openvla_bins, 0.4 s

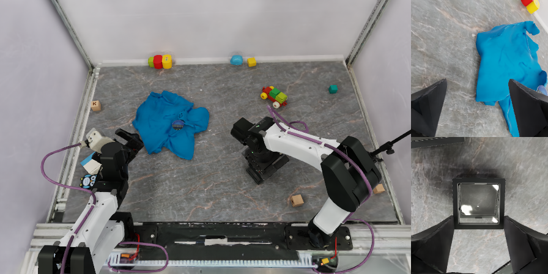R 183 105 961, 32 32 89, 57 69 -45, 68. L -271 23 973, -24 -58 78, 71 -65 -26, 85. Camera 945, -4 -50 -87

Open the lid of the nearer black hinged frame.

136 118 124 95 91 152 168 128 128 128 128 128 128 255
